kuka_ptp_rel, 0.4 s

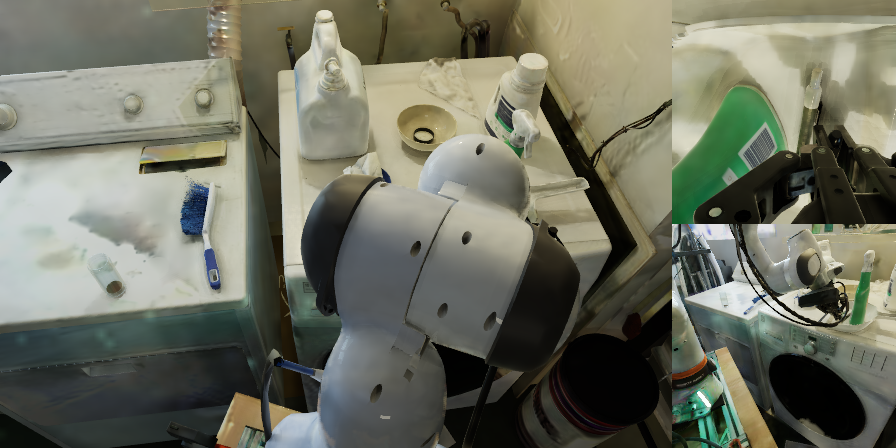R joints 4 3 -14 -143 -39 174 1, 566 -70 153, 44 -18 -88, -36 86 -35, 11. Camera -123 -5 979, 57 19 -80, 31 -95 -1

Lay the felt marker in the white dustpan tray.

GRIP(0.0)
